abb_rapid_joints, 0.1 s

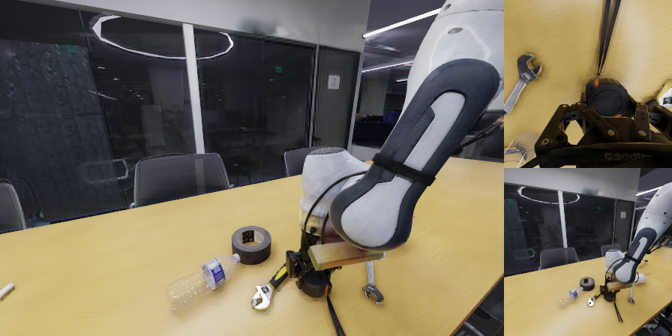R joints -13 19 22 -144 -25 161 45, 438 112 15, -2 1 -100, 22 98 0, 70. Camera 159 391 441, 88 -37 -30, -39 -92 -2
MoveAbsJ [-12.7,19.5,22.2,-144.4,-25.4,160.8,44.6], vmax, fine, tool0;
g_MoveTo 70.0;

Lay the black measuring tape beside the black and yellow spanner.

MoveAbsJ [-10.2,20.0,20.0,-143.8,-28.1,162.1,48.0], vmax, fine, tool0;
g_MoveTo 84.4;
